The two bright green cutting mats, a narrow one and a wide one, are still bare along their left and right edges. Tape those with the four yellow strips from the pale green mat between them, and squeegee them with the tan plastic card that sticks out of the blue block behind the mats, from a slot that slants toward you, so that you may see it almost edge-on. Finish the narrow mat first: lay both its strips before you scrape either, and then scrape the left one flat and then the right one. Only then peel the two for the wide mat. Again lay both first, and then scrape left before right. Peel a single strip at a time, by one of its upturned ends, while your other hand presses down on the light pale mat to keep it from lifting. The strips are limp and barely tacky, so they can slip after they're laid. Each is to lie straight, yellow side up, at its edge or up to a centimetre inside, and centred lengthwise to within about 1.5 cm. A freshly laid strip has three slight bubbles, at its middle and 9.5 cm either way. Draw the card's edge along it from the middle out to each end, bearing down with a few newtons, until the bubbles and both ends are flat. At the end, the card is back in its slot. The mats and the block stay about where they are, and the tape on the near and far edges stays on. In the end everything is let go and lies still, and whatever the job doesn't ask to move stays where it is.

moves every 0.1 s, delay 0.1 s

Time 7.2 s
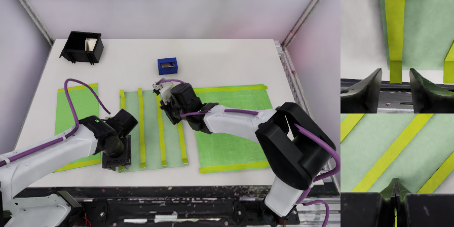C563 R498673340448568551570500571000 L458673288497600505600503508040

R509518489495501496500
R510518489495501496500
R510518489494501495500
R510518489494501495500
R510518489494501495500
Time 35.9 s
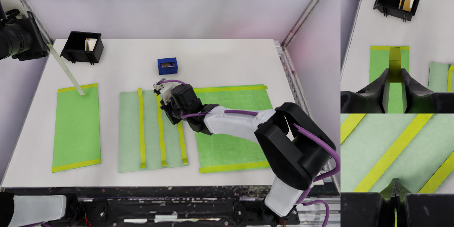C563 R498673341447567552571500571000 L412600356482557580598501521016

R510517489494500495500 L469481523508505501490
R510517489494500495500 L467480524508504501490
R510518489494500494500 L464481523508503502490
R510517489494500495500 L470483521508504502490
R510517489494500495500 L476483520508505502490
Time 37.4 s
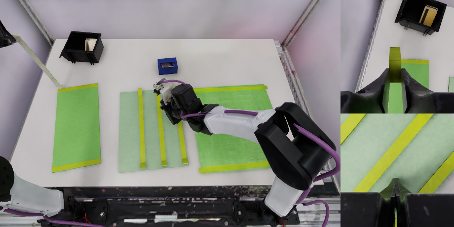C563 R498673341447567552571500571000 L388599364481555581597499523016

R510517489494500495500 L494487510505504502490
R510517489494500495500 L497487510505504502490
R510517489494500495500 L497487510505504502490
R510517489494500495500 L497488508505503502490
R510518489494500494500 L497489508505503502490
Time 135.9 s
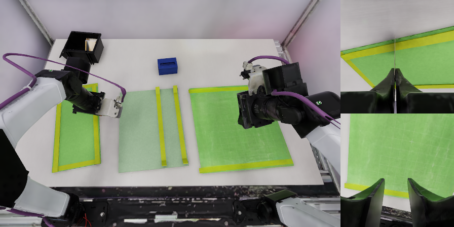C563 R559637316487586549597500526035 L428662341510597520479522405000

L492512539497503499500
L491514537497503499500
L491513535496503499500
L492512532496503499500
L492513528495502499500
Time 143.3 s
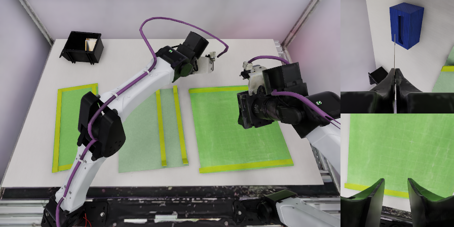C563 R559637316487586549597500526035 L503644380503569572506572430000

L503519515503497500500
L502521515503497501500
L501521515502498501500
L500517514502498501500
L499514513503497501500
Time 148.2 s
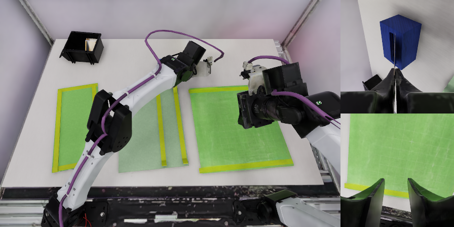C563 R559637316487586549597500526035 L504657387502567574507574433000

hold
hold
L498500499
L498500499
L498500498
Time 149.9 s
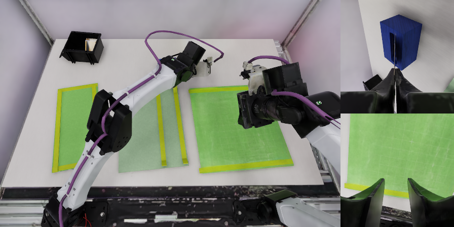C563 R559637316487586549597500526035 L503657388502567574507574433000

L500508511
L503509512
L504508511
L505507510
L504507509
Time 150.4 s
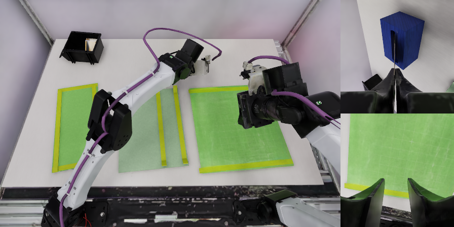C563 R559637316487586549597500526035 L502657389501568573507573432000

L504506508
L503506508
L503506508
L503506508
L503506507
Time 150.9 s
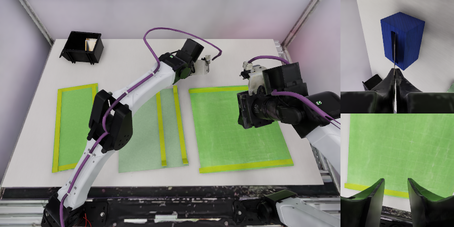C563 R559637316487586549597500526035 L502657389501569573507573432000

L503506507
L503506506
L503506506
L503503502
L503497496
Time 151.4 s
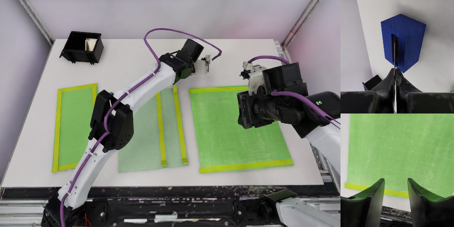C563 R559637316487586549597500526035 L502659391501568574507573432000

L504490488
L504487484
L503485484
L502485484
L502485484
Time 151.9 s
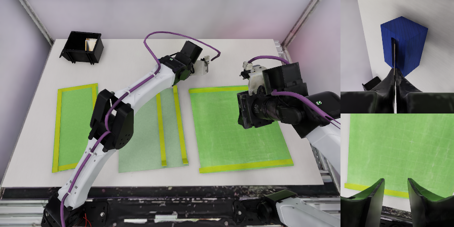C563 R559637316487586549597500526035 L502660392501566575507575434000

L502485484
L502485484
L502485484
L502486485
L502487488
L502491492
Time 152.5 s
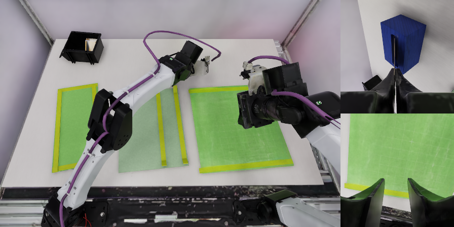C563 R559637316487586549597500526035 L502659390501567574507574433000

L502495496
L501497501
L500498504
L500498504
L500498504
L500498504
L500499504
L500498504
L500499504
L500499504
L501499503
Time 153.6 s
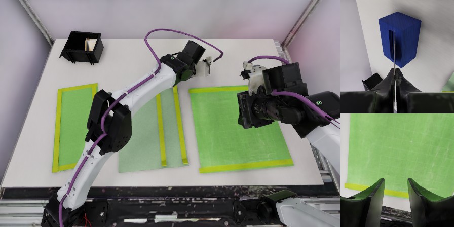C563 R559637316487586549597500526035 L503657387501568573506573432000

L501498503
L501498502
L501498502
L501499501
hold
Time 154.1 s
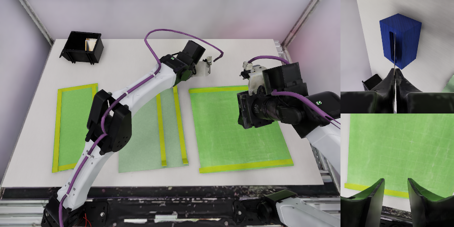C563 R559637316487586549597500526035 L503657387502568573507573432000

hold
L499502504
L499504506
L499506508
L499507510
L498510512
L498514512
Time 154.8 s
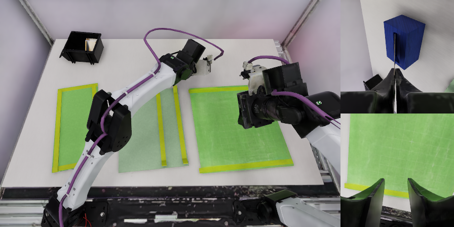C563 R559637316487586549597500526035 L503656388502567574508574433000

L497519509
L498519507498500503500
L499517505498500503500
L499515504
L498516503498500503500
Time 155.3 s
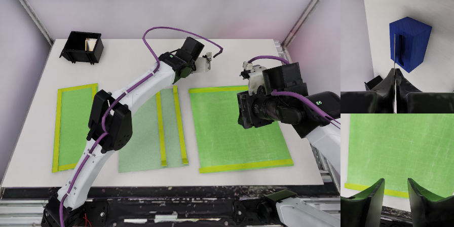C563 R559637316487586549597500526035 L503655391503566575509575434000

L497517502498500503500
L497517502498500503500
L498515502498500503500
L498514501
L498514500
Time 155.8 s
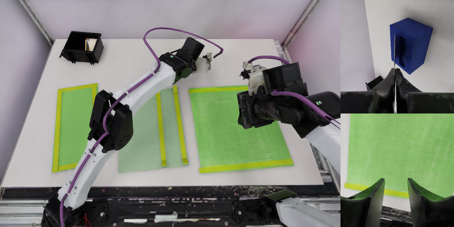C563 R559637316487586549597500526035 L504655392502565576508576435000

L497513498497500501500
L497512498497500501500
L497512497497500501500
L497512497497500501500
L497511497497500501500
L497511497496500501500
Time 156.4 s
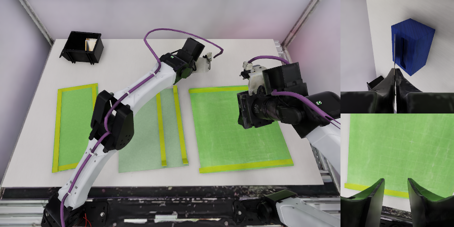C563 R559637316487586549597500526035 L504656392502564577508576436000

L497511497496500501500
L497511496496500501500
L497505495496500501500
L497500494496500501500
L497495492496500501500
L497490491496500501500
L497486490496500501500
L498481489497500501500
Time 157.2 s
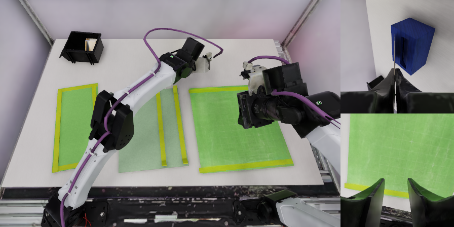C563 R559637316487586549597500526035 L503656392501565576507576435000

L500481491
L501481493
L502482495
L503482496
L503482496
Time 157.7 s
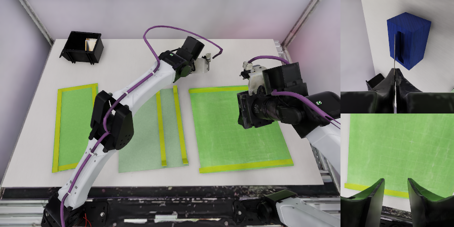C563 R559637316487586549597500526035 L502655390500568574506573432000

L503482496
L503482497
L504483498503500498500
L504484500503500498500
L504485501503500497500
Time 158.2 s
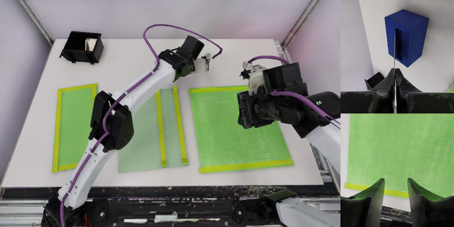C563 R559637316487586549597500526035 L501655389499569572506572431000

L504485501503500498500
L504486502504501498500
L504487502503501498500
L503490502503501498500
L503490502503500498500
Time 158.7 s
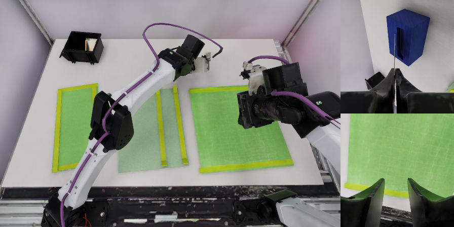C563 R559637316487586549597500526035 L501654389500569572506572431000

L502490502503500498500
L501492501
L500494501
L499498500
L499503500
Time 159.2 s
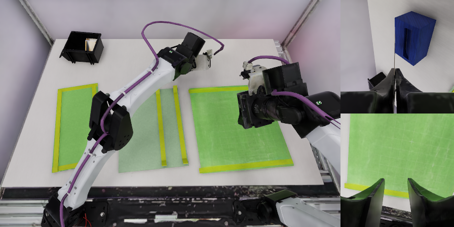C563 R559637316487586549597500526035 L503650390502567575508574433000

L498507499
L499507499
L499507499
L499505499
L499505500
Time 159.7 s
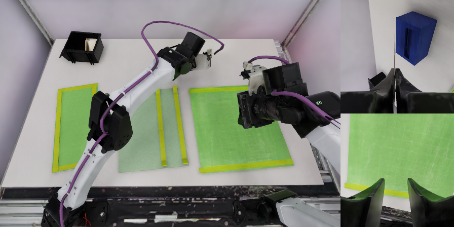C563 R559637316487586549597500526035 L503650390502567575508574433000

L499505496
L500505492
L500505490
L501497490
L503486493503500498500
L503483493503499497500
L503485494503499497500
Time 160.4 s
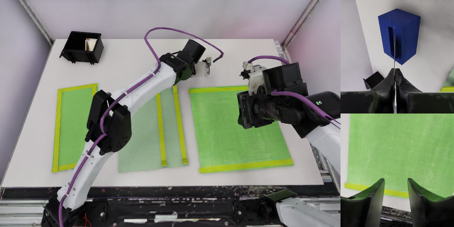C563 R559637316487586549597500526035 L502655386500569572504572431000

L502489497503499498500
L500491499503499498500
L499490502503498498500
L498489502503498498500
L498488502503498498500
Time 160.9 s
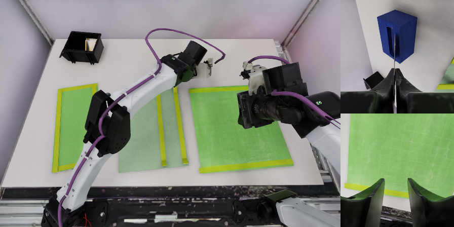C563 R559637316487586549597500526035 L503655384501569572504572431000

L499488502503499498500
L499490502
L499495501
hold
L499506500
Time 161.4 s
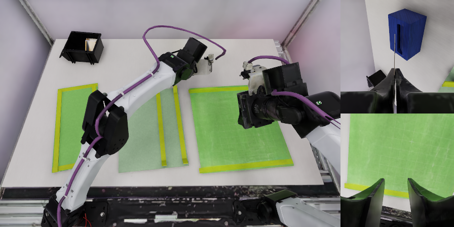C563 R559637316487586549597500526035 L503650385502566575507574434000

L499507500
L499505500
L499505500
L499505500
L499505500
L500505500
L500505500
L500505500
L500505500
L500505500
L500504499
L500505499
L500504500
L500504500
L500504500
L501509500
L501514500
L501517501
L501516502
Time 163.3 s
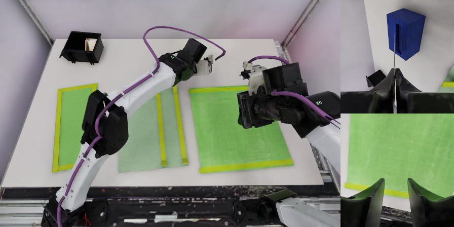C563 R559637316487586549597500526035 L503652384501567574507574433000

L502513505
L502511507
L502512508
L502512508
L501510508
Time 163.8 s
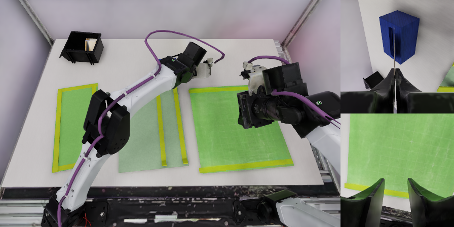C563 R559637316487586549597500526035 L503655385501567574506574433000

L500509507
L500507505
L500506504
L501505504
L501505503
L501505503
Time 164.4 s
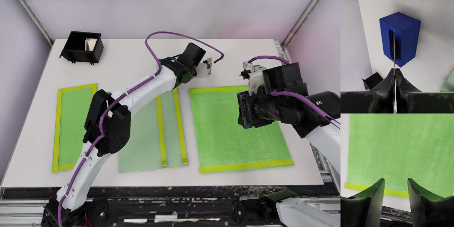C563 R559637316487586549597500526035 L503656386501567575507574434000

L501504502
L501503501
L501502500
hold
hold
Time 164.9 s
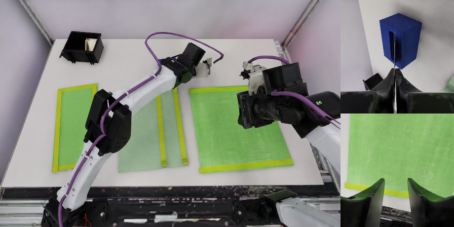C563 R559637316487586549597500526035 L503657387501566575507575434000

L500504502498500500500
L500505504
L499506506
L497508505
L498508505
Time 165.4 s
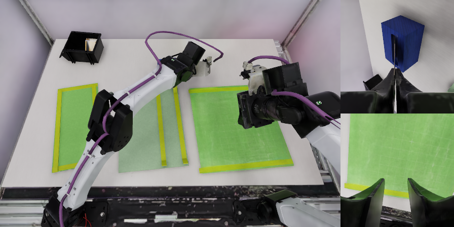C563 R560637316487586549597500526035 L503658389501566575507575434000

L498509506
L498509506
L498508506
L499507504
L501503500
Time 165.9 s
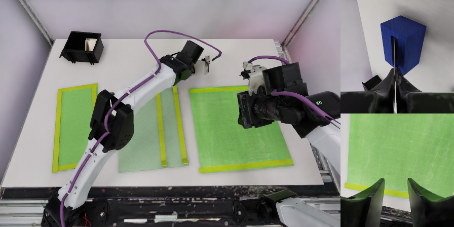C563 R560637316487586549597500526035 L502659391500567574507574433000

L503500497
L503500497
L503500497
L501500498
hold
L500500499500500500536
L500500499500500500536
L500499499500499500529
L499498500
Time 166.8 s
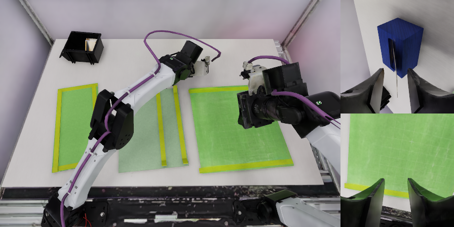C563 R560637316487586549597500526035 L503661391502568573507573432034

L499498501
L499496502
L500495502
L500485491
L500474481
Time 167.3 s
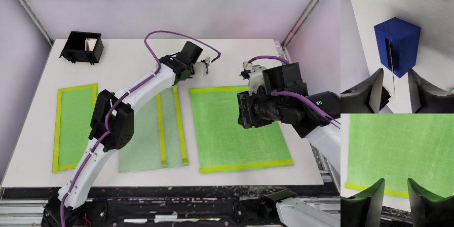C563 R560637316487586549597500526035 L502661390501569572506572431035

L497469470
L497456464503499497500
L491453463502495488495
L486458465501491480495
L480473465498488475492
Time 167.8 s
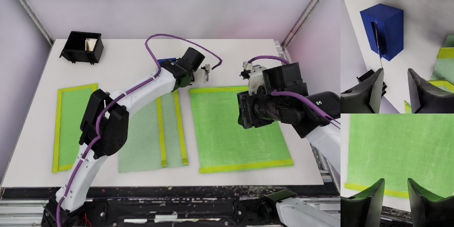C563 R560637316487586549597500526035 L500658379499572570506570429033

L478485466496487472495
L479490467496487470492
L478491469496486468495
R488507495497501500500 L480488474497487470492
R475514491494503499500 L486486478499488471495
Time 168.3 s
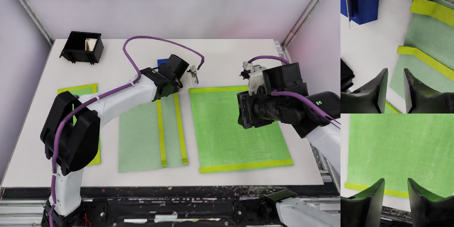C563 R559637316487586549597500525035 L489660363506578563532558425022

R466520487492504499500 L491485482500490473500
R461525485489506498500 L491488481499490475495
R465526484489509498500 L489490480498491476495
R467525484489510497500 L488490480498491476500
R467523484490511497500 L488491480498491476495
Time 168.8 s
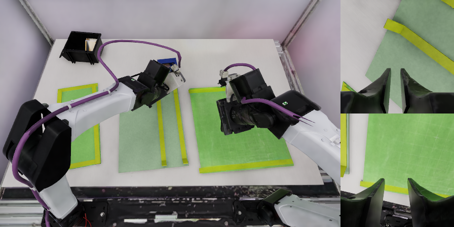C563 R545644311487591540597502526035 L482661354515579560555544429014

R467521484490511497500 L489490480498491476500
R466518486491510497500 L490490480499492477500
R465516488492510497500 L490491479499492477500
R464515488492510497500 L490492479498492477500
R467515488492509497500 L491492481499492478500
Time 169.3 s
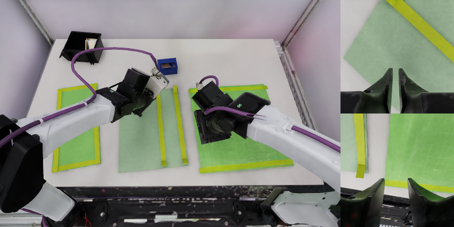C563 R531653305492596528598502519035 L474663344524579557570527434008

R477510491494508497500 L496491488500495482500
R482508492495507498500 L498491490500496484491
R484506492496507498500 L500491492501497485491
R484506491496505498500 L498493490501497486500
R484506491495504497500 L497492490501497487500
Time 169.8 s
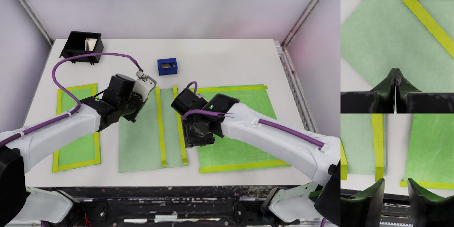C563 R521658303495598522599502513035 L471664339530577556579513439000

R488505492496503497500 L499491493501498489500
R490503493496503498500 L500490496502499490500
R492503492496503498500 L500492496502499491500
R493503492496502498500 L499493495502499491500
R492503492496502498500 L499493495502499491500
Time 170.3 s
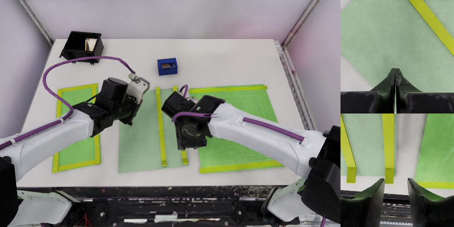C563 R517661301497598519600501510035 L469664336534576556581506442000

R492503491496502498500 L500492496502499491500
R494501492497501498500 L501491498502500493500
R497499493497501498500 L503491499503500494500
R499499494 L503491499503501495500
R500499494 L503491499503501495500
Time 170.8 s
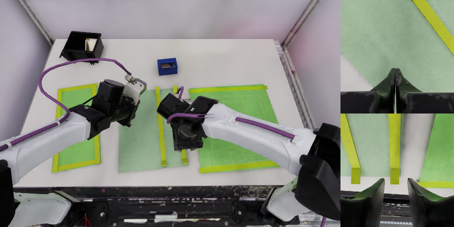C563 R514662300497598517600501508035 L468664335535575556583503444000

R500499494 L503491499503501495500
R501499494 L502492500503501496500
R501499495 L501495501502500497500
R501500496
R501500498
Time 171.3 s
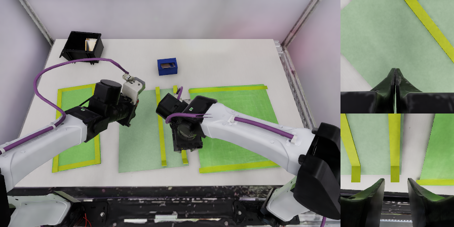C563 R514661299499599516600500508035 L469661335539572558582501443000

hold
hold
hold
hold
R499508493496500500500 L499513500
R499516485492500500500 L499524500
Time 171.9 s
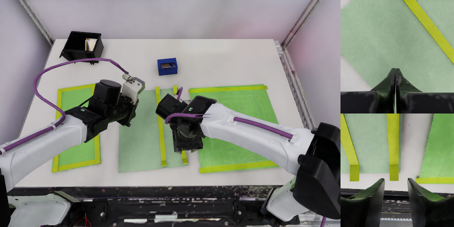C563 R515662299500599515600499508035 L469662335539572558582501443000

R499515486492500500500 L499524500
R500520483492500500500 L500527502
R502522483493500499500 L501523504
R504522485494500499500 L502518505
R503523488495500499500 L501517503
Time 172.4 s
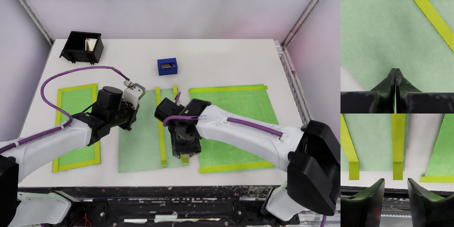C563 R513666295499600507600500508035 L468670334539572557583500444000

R503521492 L501513503
R503520494 L501512503
R504519495 L501512502
R503514496 L501514502
R503511496 L500514501
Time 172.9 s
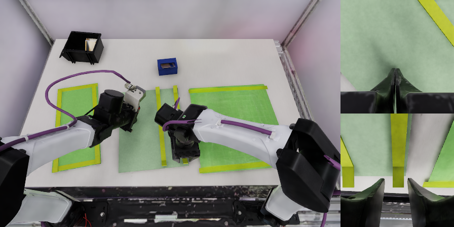C563 R513671293499600504600500508035 L469673335539571558583501444000

R504508496 L500516500
R505508495 L499517499
R505508495 L499516497497501501500
R506508495 L498516495496501502500
R505506496 L497517493495501503500
